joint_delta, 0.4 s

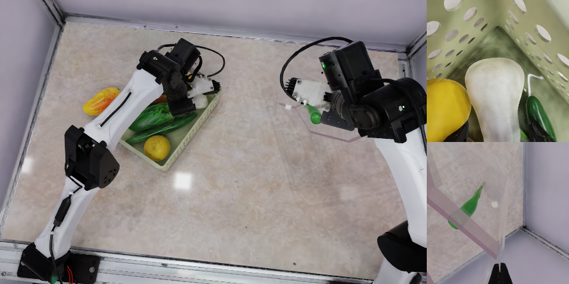R joints 33 118 144 -90 24 -52, 408 -216 298, 54 -12 -83, 82 -14 56, 1. L joints -28 152 148 -75 5 42, 475 128 46, 12 -17 -98, -94 -33 -5, 58. Camera 71 20 920, 32 2 -95, 10 -100 1

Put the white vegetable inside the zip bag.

R500500500500500500499 L501515505484492483442
